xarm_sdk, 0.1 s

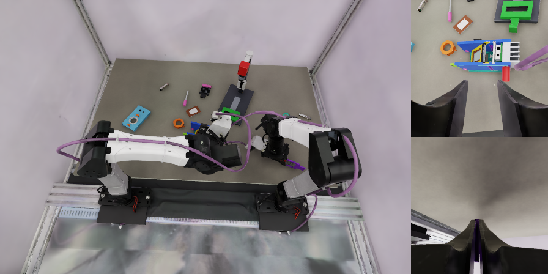R 171 -328 28, -9 -23 -97, 93 -37 0, 5. L 182 -5 196, 90 -3 -44, -14 -97 -22, 41. Camera -192 -1 869, 49 1 -87, 4 -100 2
right.set_servo_cartesian([171.4, -328.1, 27.9, 179.9, 14.1, 68.0])
right.set_gripper_position(47)
left.set_servo_cartesian([181.9, -5.2, 196.1, -153.6, -60.6, -31.8])
left.set_gripper_position(391)

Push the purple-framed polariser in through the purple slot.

right.set_servo_cartesian([193.8, -298.6, 56.6, 176.4, 11.0, 58.5])
right.set_gripper_position(0)
left.set_servo_cartesian([181.9, -5.0, 196.1, -153.6, -60.6, -31.8])
left.set_gripper_position(387)
